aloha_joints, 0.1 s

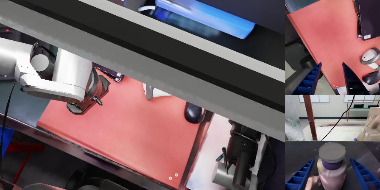R joints -8 -13 3 -72 -8 -7 -86, 530 -273 76, 98 3 -21, 3 -100 0, 85. L joints -98 75 -93 -127 -85 -69 130, 289 184 221, 0 0 -100, 94 -35 0, 49. Camera 188 -11 1045, 21 9 -97, 39 -92 0
[-1.713, 1.316, -1.627, -2.209, -1.476, -1.205, 2.262, 0.48, -0.133, -0.227, 0.055, -1.254, -0.145, -0.122, -1.500, 0.83]

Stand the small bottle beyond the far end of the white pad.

[-1.713, 1.316, -1.627, -2.209, -1.476, -1.205, 2.262, 0.49, -0.068, -0.229, 0.058, -1.349, -0.144, -0.090, -1.503, 0.84]
